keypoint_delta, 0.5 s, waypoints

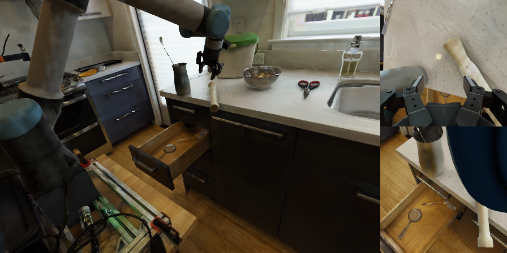R 47 256 926, -23 88 41, 72 44 -53, 62. Camera 367, -7 51 86, 99 14 0

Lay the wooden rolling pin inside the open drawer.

R495535464531537467574478531
